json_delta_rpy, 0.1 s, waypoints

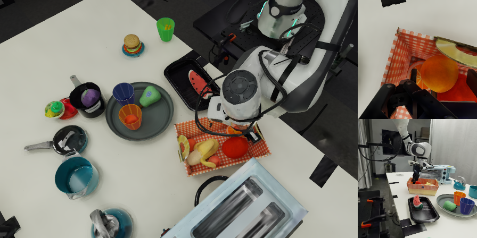R 469 225 87, -30 7 -95, 21 98 0, 70. Camera 849 324 811, -31 -34 -89, -73 68 0

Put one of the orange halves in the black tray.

{"arm": {"position": {"x": -5.6, "y": -0.8, "z": -16.0}, "rotation": {"roll": 0.4, "pitch": -0.1, "yaw": 0.3}, "grip": 0.79}}
